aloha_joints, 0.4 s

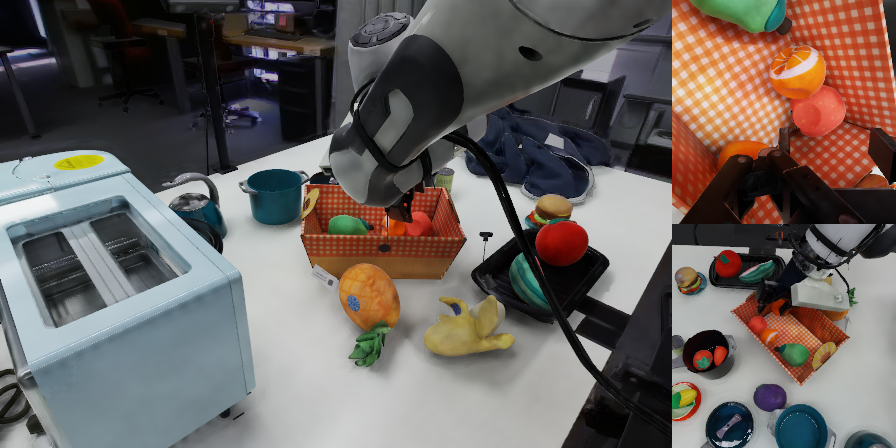R joints 65 51 -68 -124 31 148 148, 588 -116 105, 10 -49 -86, 23 -83 50, 62. Camera 242 447 454, 59 -62 -52, -73 -69 0
[1.128, 0.889, -1.185, -2.163, 0.543, 2.586, 2.576, 0.70]

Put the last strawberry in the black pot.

[1.043, 0.907, -1.112, -2.155, 0.563, 2.649, 2.552, 0.70]
